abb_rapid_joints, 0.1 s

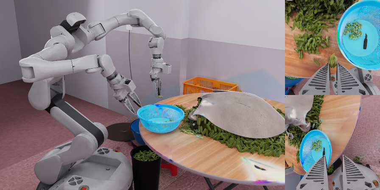R joints -31 -86 -17 -128 166 -29 -56, 465 -170 183, 37 40 -84, -21 -84 -50, 49. L joints -71 52 132 -102 -159 53 45, 465 208 136, 6 -8 -100, -20 -98 6, 21. Camera 1030 -1601 825, -33 88 -34, 94 35 0
T_ROB_R: MoveAbsJ [-30.9,-86.4,-17.0,-128.1,165.6,-29.1,-56.0], vmax, fine, tool0;
T_ROB_R: g_MoveTo 49.5;
T_ROB_L: MoveAbsJ [-70.7,51.9,131.8,-102.2,-158.5,52.8,45.5], vmax, fine, tool0;
T_ROB_L: g_MoveTo 21.1;

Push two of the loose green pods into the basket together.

T_ROB_R: g_MoveTo 49.8;
T_ROB_L: MoveAbsJ [-70.5,50.1,131.5,-102.1,-159.9,51.3,45.8], vmax, fine, tool0;
T_ROB_L: g_MoveTo 18.2;
